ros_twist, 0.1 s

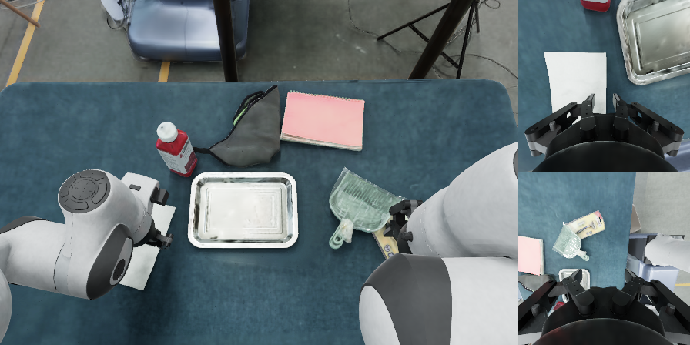R 326 -247 305, -3 2 -100, -100 0 3, 85. L 417 195 63, 0 0 -100, -29 -96 0, 38. Camera 249 -45 864, 38 0 -93, -1 -100 -1

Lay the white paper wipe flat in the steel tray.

right_twist: {linear: {x: 0.000, y: 0.000, z: 0.000}, angular: {x: 0.00, y: 0.00, z: 0.00}}
right_gripper: {position: 0.085}
left_twist: {linear: {x: 0.008, y: 0.011, z: -0.066}, angular: {x: 0.00, y: 0.00, z: 0.00}}
left_gripper: {position: 0.038}
